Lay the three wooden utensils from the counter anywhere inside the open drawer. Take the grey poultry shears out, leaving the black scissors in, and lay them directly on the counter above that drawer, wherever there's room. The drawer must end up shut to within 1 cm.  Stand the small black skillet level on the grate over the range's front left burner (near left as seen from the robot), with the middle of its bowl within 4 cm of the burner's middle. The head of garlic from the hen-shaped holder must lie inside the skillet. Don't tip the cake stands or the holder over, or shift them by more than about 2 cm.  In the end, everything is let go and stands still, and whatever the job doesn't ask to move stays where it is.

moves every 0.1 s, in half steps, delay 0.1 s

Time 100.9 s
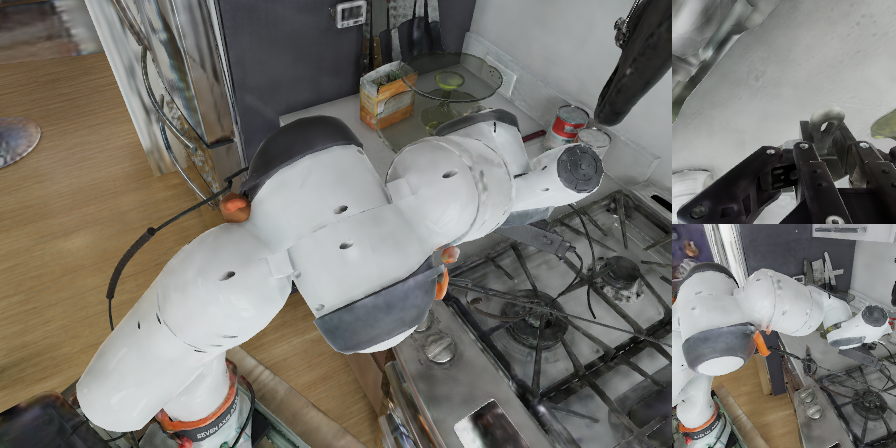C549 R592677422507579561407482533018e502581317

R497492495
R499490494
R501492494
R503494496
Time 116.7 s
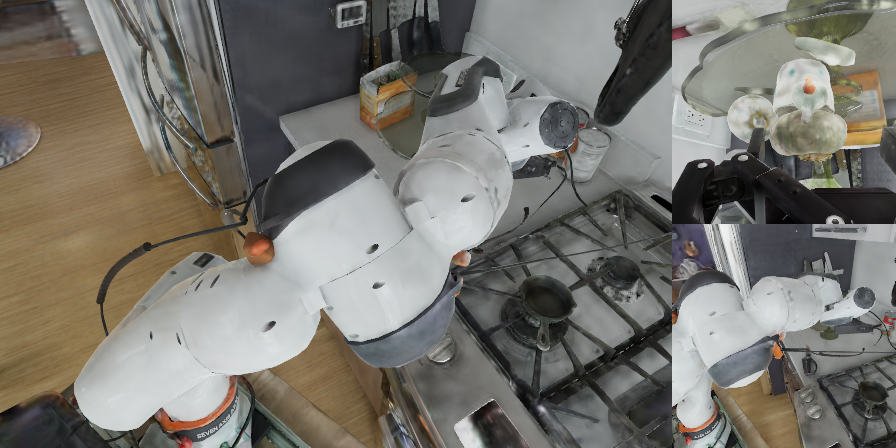C549 R573654455490560579401500487082e507586315

R510512528
R511508524
R512506518
R512506516
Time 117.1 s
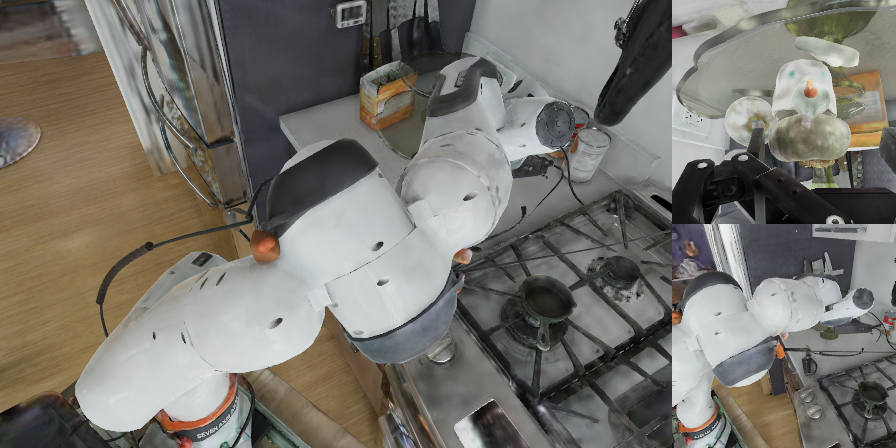C549 R573655457490560579401500487082e508587317

R510506514
R507504511
R503502507
hold
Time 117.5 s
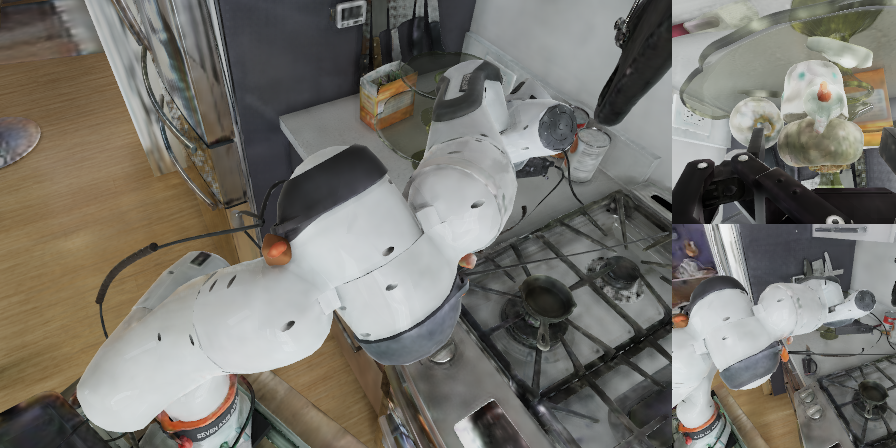C549 R574656459489558581401499487082e510589317

hold
R498496498
R498496498
R496498497
R496498497
R496498497
R496498497
R496498497
R496498497
R496498497
R496500497
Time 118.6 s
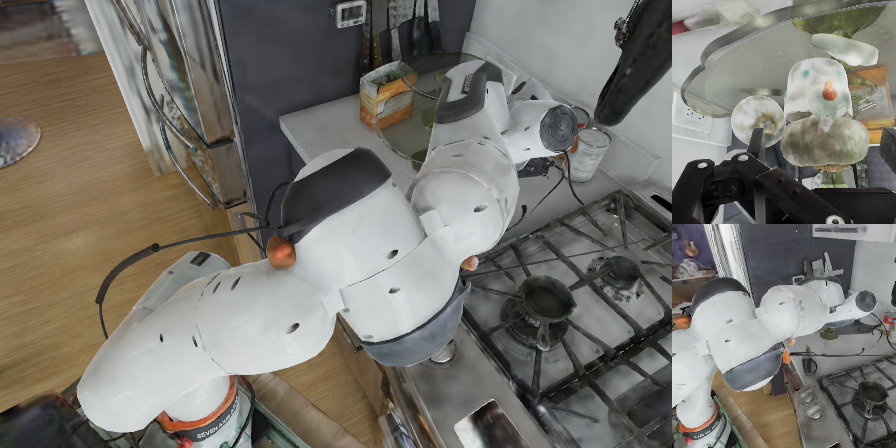C549 R575655459489558581401500487082e510590317

R496502497
R496502497
R496504497
R496504497
R498504498
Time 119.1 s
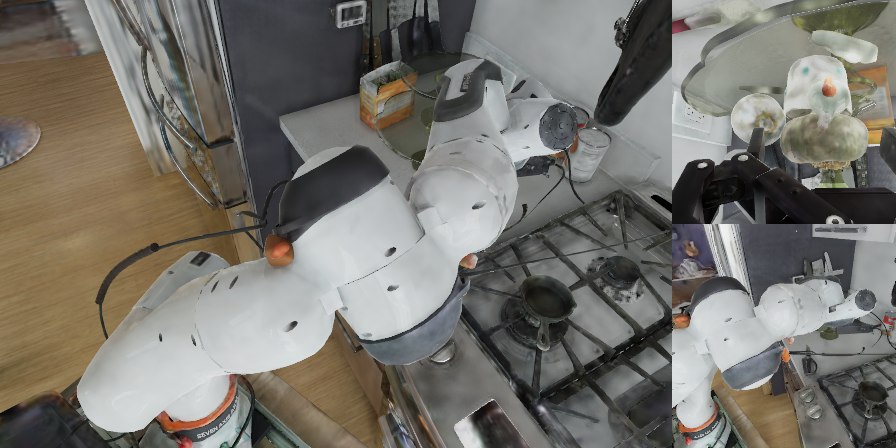C549 R574655459489558581401500487082e510589317

hold
hold
hold
R501500496500502500460
R501500496500502500460
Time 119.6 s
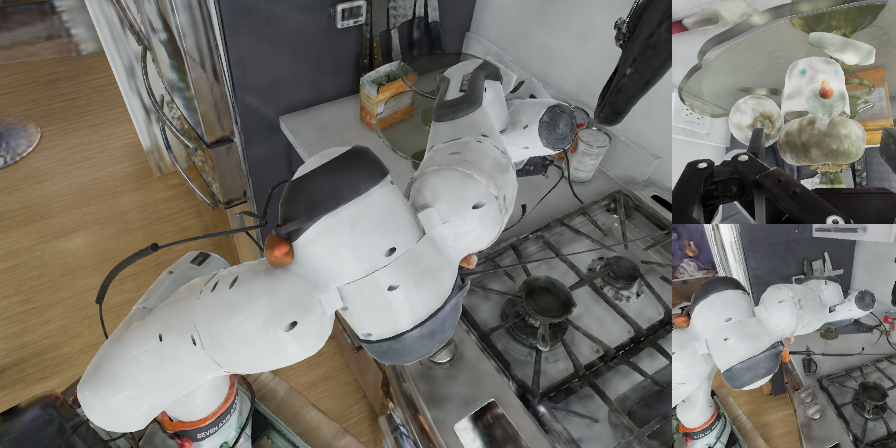C549 R574655459489558580401500487080e510589317

R501500496500502500460
R500500498500500500460
R500498500500500500460
R500498500500500500460
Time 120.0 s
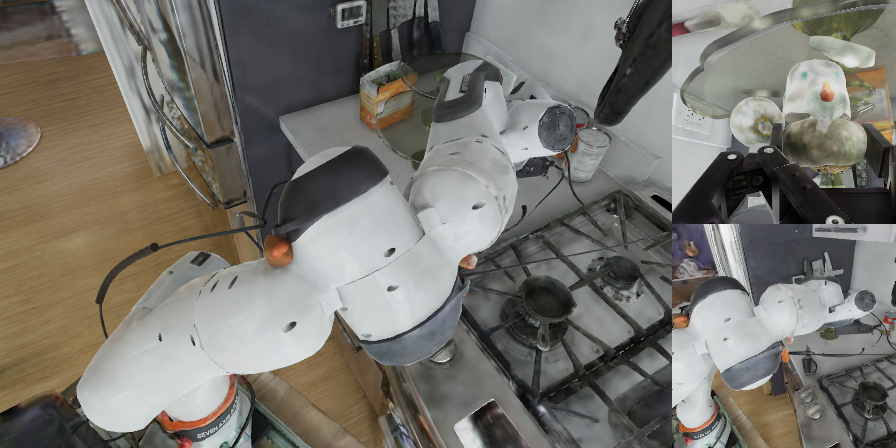C549 R574656458490558580401500487057e510589317

R500498500500500500460
R500498500500500500460
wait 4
R501480494
R502462488
R502452472
